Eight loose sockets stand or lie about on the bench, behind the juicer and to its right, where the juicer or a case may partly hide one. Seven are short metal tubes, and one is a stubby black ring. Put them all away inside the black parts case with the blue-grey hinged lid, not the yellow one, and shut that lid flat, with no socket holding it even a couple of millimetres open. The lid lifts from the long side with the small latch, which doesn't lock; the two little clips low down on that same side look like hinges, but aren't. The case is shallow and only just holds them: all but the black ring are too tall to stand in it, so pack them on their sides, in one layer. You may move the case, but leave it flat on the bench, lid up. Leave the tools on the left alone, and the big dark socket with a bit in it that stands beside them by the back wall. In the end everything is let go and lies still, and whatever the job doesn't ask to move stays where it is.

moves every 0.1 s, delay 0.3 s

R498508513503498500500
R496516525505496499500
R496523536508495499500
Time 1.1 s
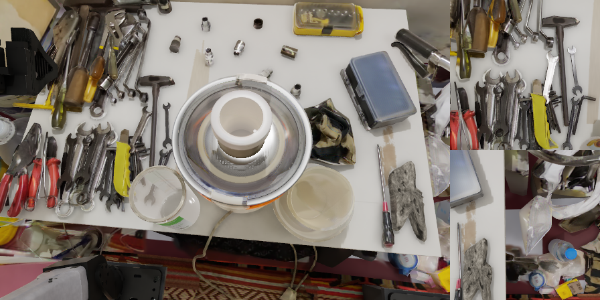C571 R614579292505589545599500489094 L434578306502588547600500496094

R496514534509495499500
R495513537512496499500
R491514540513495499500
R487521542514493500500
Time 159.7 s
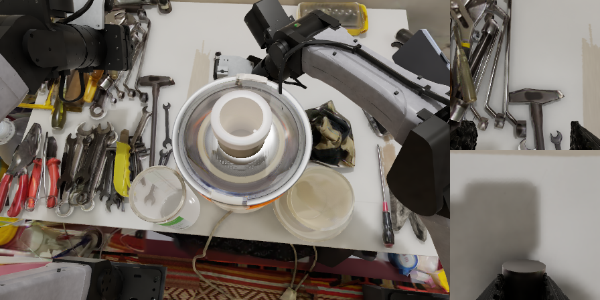C571 R504650333454589503507500600022 L450608339505578562600499492056

R537449507508496500500
R553438513513494499500
R543443512513494500500
R540452508513493499500
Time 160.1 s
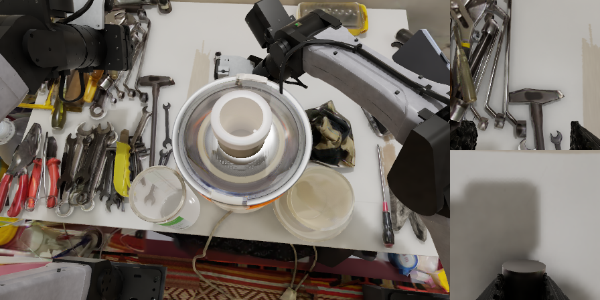C571 R506649333455589503506500600022 L450608339505578562600499492056

R536468501511492497500
R539476496510491496500
R528477498509492498500
R532471503511493498500
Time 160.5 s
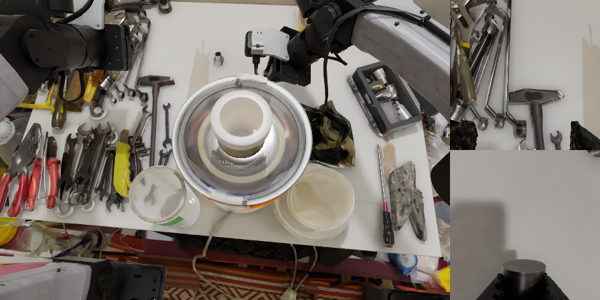C571 R521637340456589512505489599022 L450608339505578562600499492056

R537469505513492498500
R543470502513491497500
R532472502512493498500
R532474502513493497500
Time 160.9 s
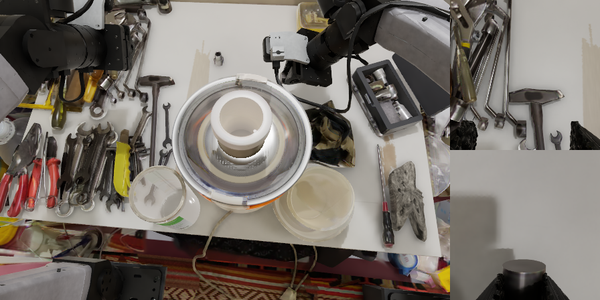C571 R531636339459590512498486599022 L450608339505578562600499492056

R533477499513492496500
R540479496513490495500
R529478498511492497500
R534479499512492496500
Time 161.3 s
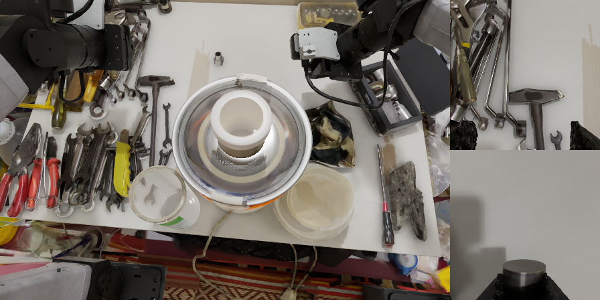C571 R543633339462591516494480598022 L450608339505578562600499492056

R535481496511492495500
R541484491511490494500
R531482494510492495500
R532484493510492495500
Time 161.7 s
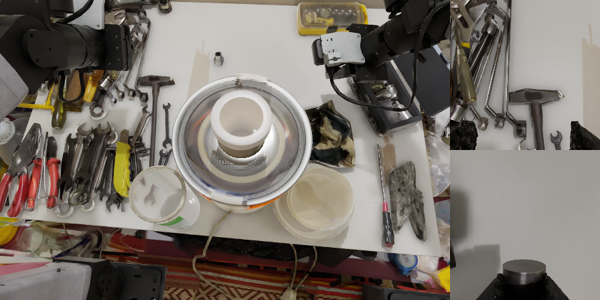C571 R554632338465592519487475596022 L450608339505578562600499492056

R532487490509491494500
R536491486508491493500
R529489489508492495500
R526490491508493495500
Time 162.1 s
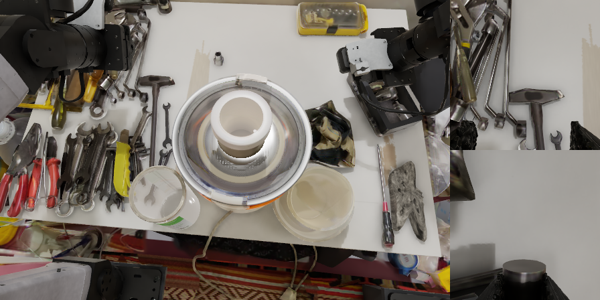C571 R565632336469593522480471594022 L450608339505578562600499492056

R521490491507492496500
R518491490506493496500
R517491491506494496500
R514491492505495497500
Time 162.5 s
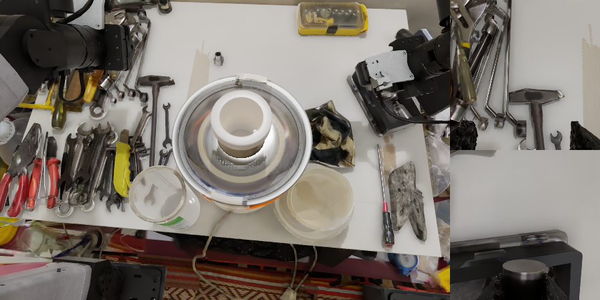C571 R575634333472594522474471592022 L450608339505578562600499492056

R511489493505495497500
R510489494505496498500
R510489493505496498500
R510489492504497498500
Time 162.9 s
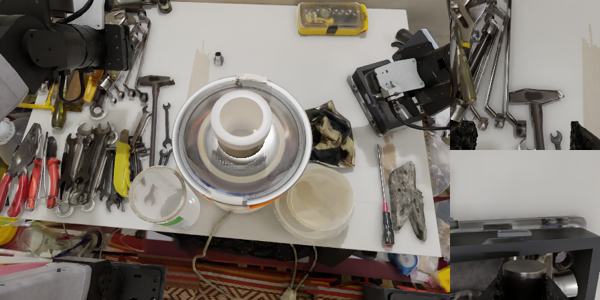C571 R579636331474594522469471590022 L450608339505578562600499492056

R510489493504497498500
R507488494504497499500
R505488494504498499500
R503488495504498499500
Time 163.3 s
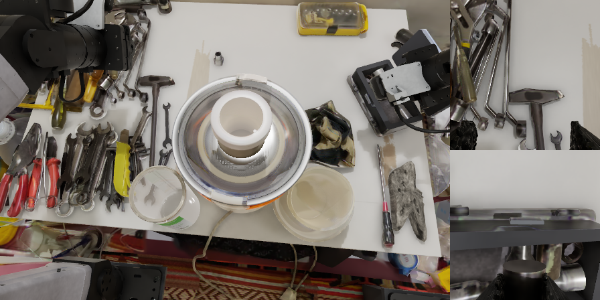C571 R582636330475594522466471589022 L450608339505578562600499492056

R502487496504498499500
R501487496504498500500
R501487496504499500500
R501489497503499500500
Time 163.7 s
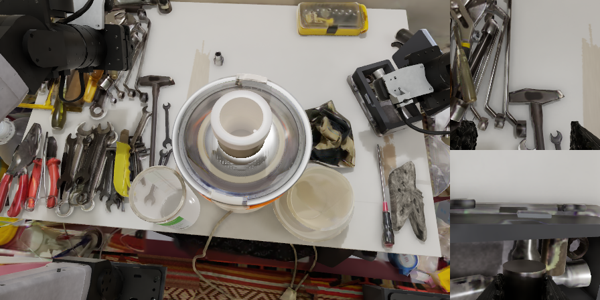C571 R583637329476595522465471589022 L450608339505578562600499492056

R501493499
hold
hold
hold
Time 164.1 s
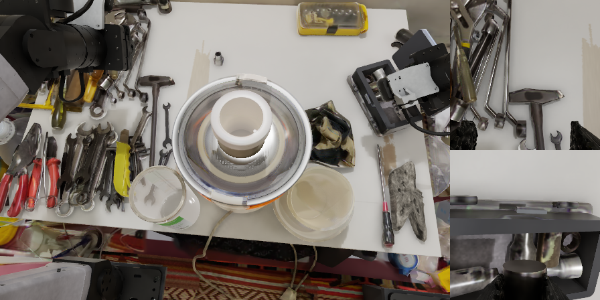C571 R583633329476594525464468588022 L450608339505578562600499492056

R499502499
R499502499
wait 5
R500510499498500504500
R499518499497500508500
R499524499498500508500
R496526500498499506500
R494523501499498505500
